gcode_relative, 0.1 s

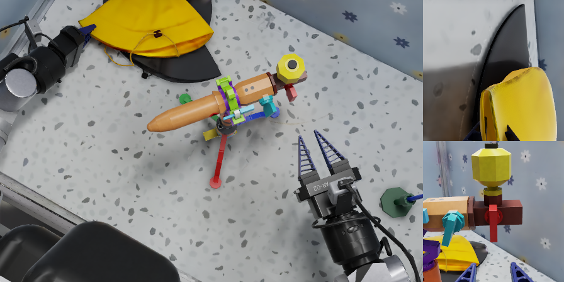R 450 -167 314, 65 76 1, 76 -65 -1, 29. L 509 406 42, 89 -5 -45, 43 -18 88, 11. Camera 191 -101 1317, 16 9 -98, 48 -87 0

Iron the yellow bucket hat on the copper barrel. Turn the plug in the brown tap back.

T2 G91 G1 X0.7 Y-0.1 Z0.8 A0.0 B0.0 C0.0 S0.0
